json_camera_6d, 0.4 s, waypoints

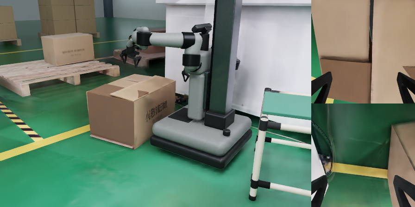R 257 -192 2175, -13 84 53, -65 33 -69, 89. L -169 -267 1886, -6 82 56, 84 35 -41, 90. Camera 894, 0 -94 -34
{"right": {"position": [0.257, -0.192, 2.175], "rotation": [0.750, 0.433, -0.499, -0.647, 0.328, -0.688], "gripper": 0.089}, "left": {"position": [-0.169, -0.267, 1.886], "rotation": [0.532, -0.450, 0.718, 0.845, 0.345, -0.409], "gripper": 0.090}}

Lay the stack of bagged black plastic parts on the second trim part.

{"done": true}
